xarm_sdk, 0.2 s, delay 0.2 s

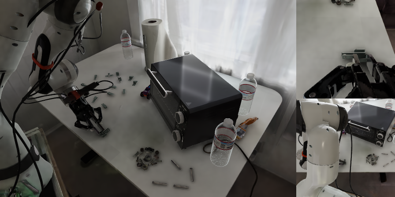R 268 104 18, 24 -78 -57, -95 -30 1, 21. Camera 190 -541 647, 35 70 -62, 86 -51 -9
arm.set_servo_cartesian([268.4, 103.5, 18.5, 179.2, -54.9, -72.1])
arm.set_gripper_position(202)

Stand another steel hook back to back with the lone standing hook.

arm.set_servo_cartesian([270.2, 100.6, 16.4, 179.4, -55.0, -72.4])
arm.set_gripper_position(3)
